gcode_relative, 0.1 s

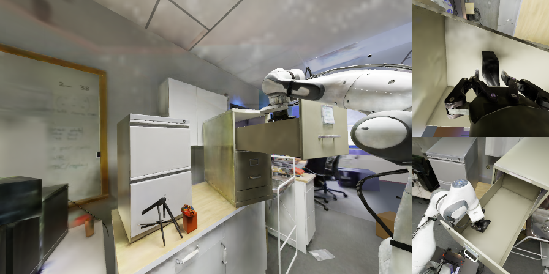R 366 -256 543, 2 -27 -96, 100 0 2, 64. Camera 49 521 540, 81 -59 2, -59 -81 -3

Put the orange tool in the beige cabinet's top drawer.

G91 G1 X7.4 Y9.3 Z22.9 A-2.3 B-3.0 C1.4 S63.7
